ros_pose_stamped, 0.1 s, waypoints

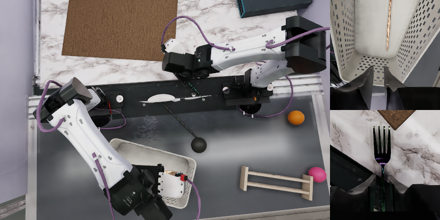R 75 -43 23, 33 24 -91, 62 -78 2, 22. L -275 133 159, 0 -12 -99, -99 12 -2, 18. Camera -176 42 849, 14 -1 -99, -8 -100 0
right_pose: {position: {x: 0.0754, y: -0.0434, z: 0.0230}, orientation: {x: -0.922, y: -0.325, z: -0.201, w: 0.062}}
right_gripper: {position: 0.0215}
left_pose: {position: {x: -0.2751, y: 0.1326, z: 0.1588}, orientation: {x: 0.662, y: -0.747, z: 0.044, w: 0.038}}
left_gripper: {position: 0.0185}

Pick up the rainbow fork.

right_pose: {position: {x: 0.0755, y: -0.0433, z: 0.0233}, orientation: {x: -0.925, y: -0.319, z: -0.198, w: 0.064}}
right_gripper: {position: 0.0222}
left_pose: {position: {x: -0.2753, y: 0.1321, z: 0.1560}, orientation: {x: 0.662, y: -0.747, z: 0.041, w: 0.035}}
